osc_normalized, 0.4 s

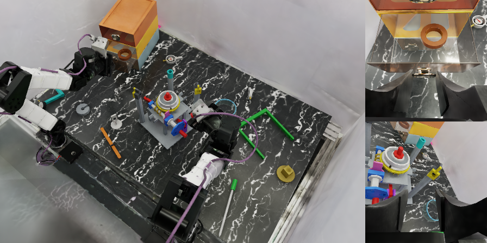R 350 -119 230, 39 92 -9, 81 -29 50, 50. L 366 359 119, 89 26 -37, 28 -96 0, 39. Camera -167 -423 1105, 42 31 -85, 60 -80 1

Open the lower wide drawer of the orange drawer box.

[0.000, 0.000, 0.000, 0.000, 0.000, 0.000, -0.11, -0.181, -0.056, 0.000, 0.000, 0.000, 0.000, 1.00]
